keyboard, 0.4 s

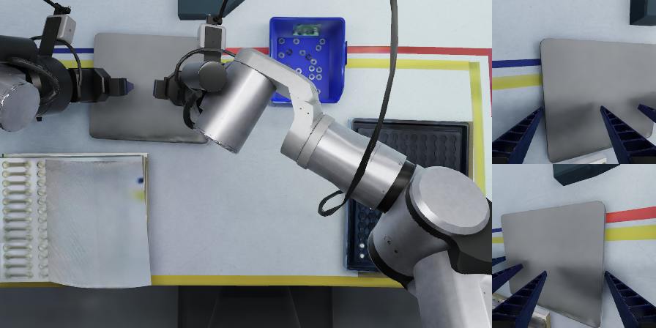R -117 814 149, -35 90 28, 92 38 -6, 90. L -271 815 159, 26 93 24, 97 -26 -5, 89. Camera 848, -2 100 2, 100 2 0

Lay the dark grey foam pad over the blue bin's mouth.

R> a9 r10 x1 L> d8 r9 s1
